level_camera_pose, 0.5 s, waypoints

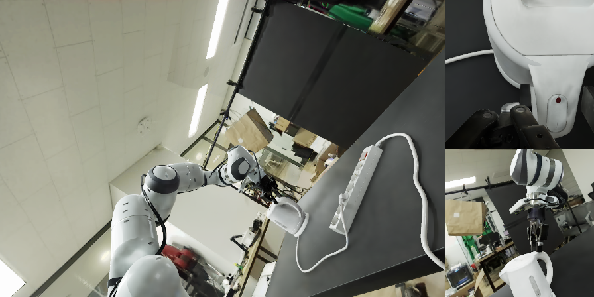R 259 164 1138, -21 88 43, 90 0 44, 45. Camera 345, 29 -17 94, 51 86 0
R565541534479588543590500544045

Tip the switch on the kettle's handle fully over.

R566542535479588543590500543045
